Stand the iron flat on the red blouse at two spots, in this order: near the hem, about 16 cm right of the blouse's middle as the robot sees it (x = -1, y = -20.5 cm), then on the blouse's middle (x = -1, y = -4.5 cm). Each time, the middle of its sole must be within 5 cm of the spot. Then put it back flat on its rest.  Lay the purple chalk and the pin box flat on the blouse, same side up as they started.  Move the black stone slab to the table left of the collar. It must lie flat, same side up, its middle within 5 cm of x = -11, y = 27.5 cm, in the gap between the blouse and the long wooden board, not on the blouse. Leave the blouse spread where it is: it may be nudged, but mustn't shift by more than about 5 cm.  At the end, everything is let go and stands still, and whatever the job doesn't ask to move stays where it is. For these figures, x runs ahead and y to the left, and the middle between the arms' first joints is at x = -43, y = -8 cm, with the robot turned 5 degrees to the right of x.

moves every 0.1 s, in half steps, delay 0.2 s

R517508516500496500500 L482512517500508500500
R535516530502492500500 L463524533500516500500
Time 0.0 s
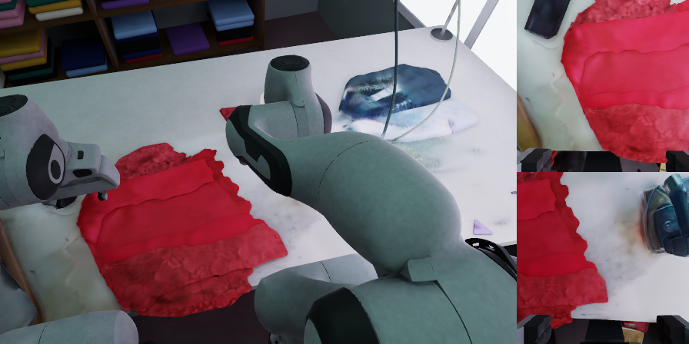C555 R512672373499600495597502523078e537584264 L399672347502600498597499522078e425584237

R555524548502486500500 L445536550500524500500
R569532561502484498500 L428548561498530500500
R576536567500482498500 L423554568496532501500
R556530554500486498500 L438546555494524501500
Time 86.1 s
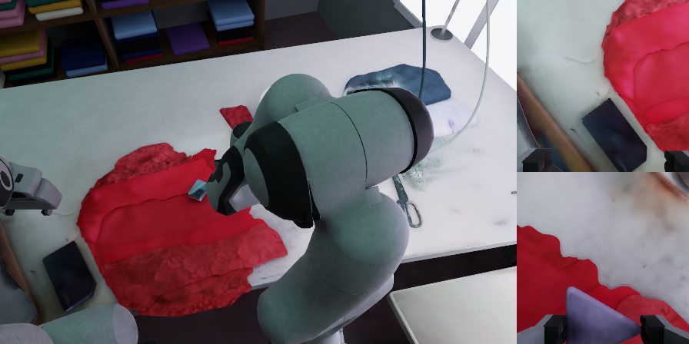C555 R490720379499600501592501461054e520580313 L358691350500600500600500501078e413578265

R427552497
R429560498496504497490
R437556497496504497490
R447564497
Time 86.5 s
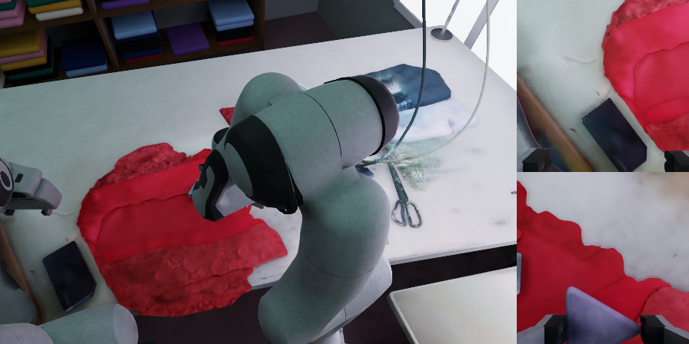C555 R479725379499600501592501461054e514583320 L358691350500600500600500501078e413578265

R460568498
R471566500
R480556500
R486550499
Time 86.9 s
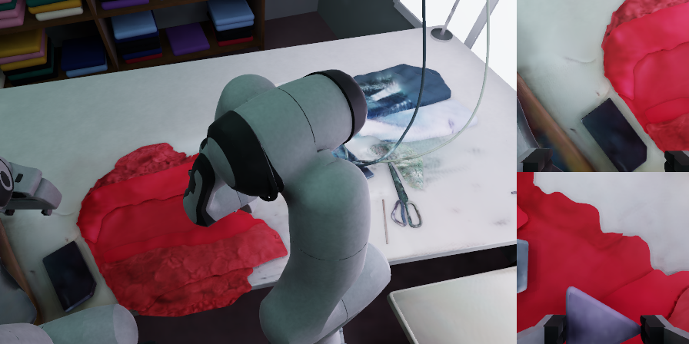C555 R472732379499600500592501461054e508587327 L358691350500600500600500501078e413578265

R490542498
R495536497
R497534495
R497530495
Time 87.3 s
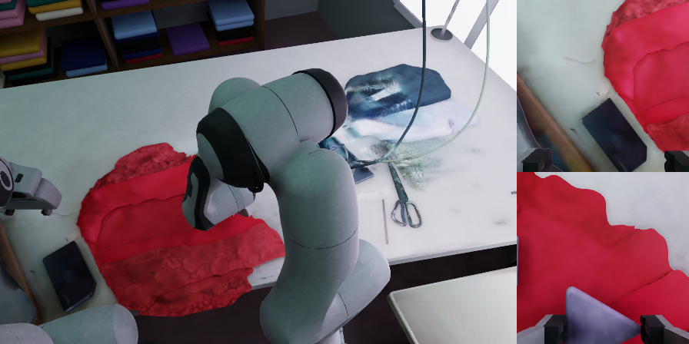C555 R470738379499600500592501460054e504591332 L358691350500600500600500501078e413578265

R497530495
R497530495
R497526495
R497520495500504498522
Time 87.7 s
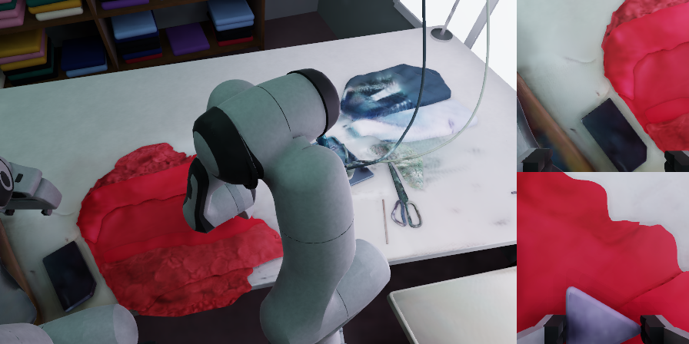C555 R470741379499600500592501460054e502593335 L358691350500600500600500501078e413578265

R497514495500504498522
R499510494500504498518
R499508494
R499508494
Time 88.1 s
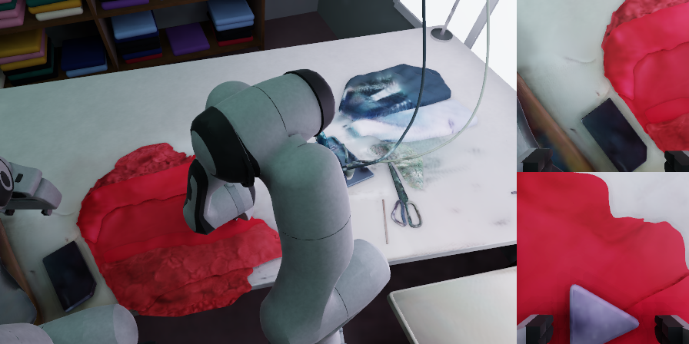C555 R470743379499600500592501460077e501594336 L358691350500600500600500501078e413578265

R501508494
R501506496
R502504500
hold
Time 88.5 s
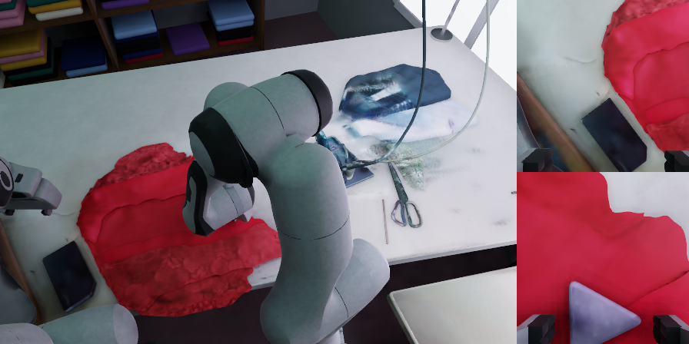C555 R470743378500600500591500459073e500595336 L358691350500600500600500501078e413578265

hold
hold
hold
hold
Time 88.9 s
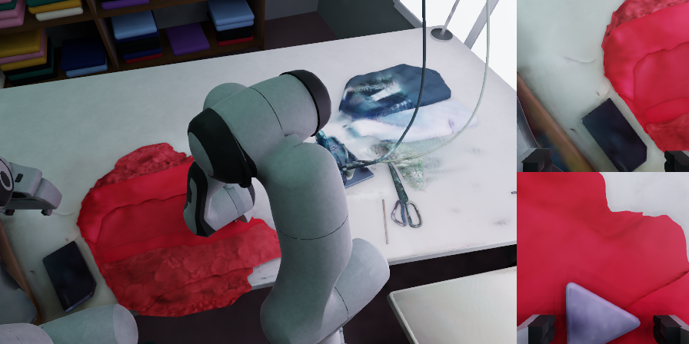C555 R470744379500600500591500459073e500595336 L358691350500600500600500501078e413578265

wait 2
R500470498
R500440498
R505394497
R510354492
R520326484
R525360479
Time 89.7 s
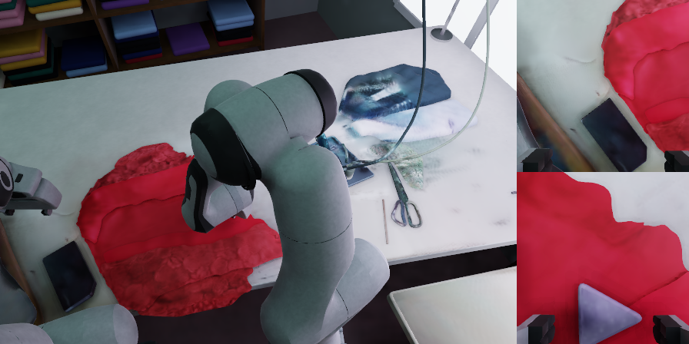C555 R469736381500600500591500459073e504591330 L358691350500600500600500501078e413578265

R534358472
R541358468
R546346467
R545352470498498500505
